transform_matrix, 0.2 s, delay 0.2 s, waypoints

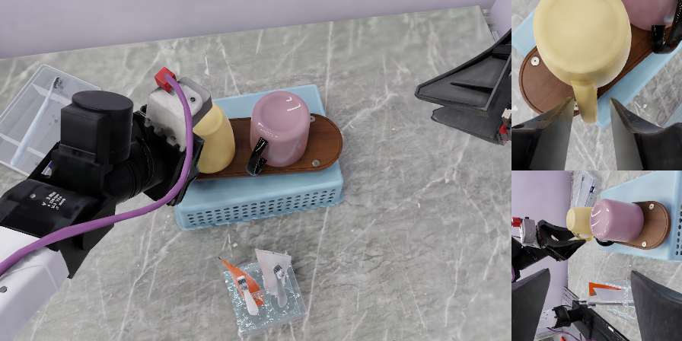R 370 -228 313, 66 65 -37, 7 -55 -83, 80. L 397 80 171, 54 -53 -65, -70 -72 0, 38. Camera 134 15 743, 38 -6 -92, -14 -99 0
right matrix: 0.747 0.071 0.661 0.370 -0.525 -0.548 0.651 -0.228 0.409 -0.833 -0.372 0.313; gripper: 0.080
left matrix: 0.468 -0.697 0.544 0.397 -0.451 -0.717 -0.531 0.080 0.760 0.003 -0.650 0.171; gripper: 0.038

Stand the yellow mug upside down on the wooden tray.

right matrix: 0.744 0.078 0.664 0.369 -0.524 -0.547 0.652 -0.228 0.414 -0.833 -0.367 0.312
left matrix: 0.472 -0.686 0.553 0.371 -0.439 -0.727 -0.527 0.109 0.764 0.006 -0.645 0.203; gripper: 0.078
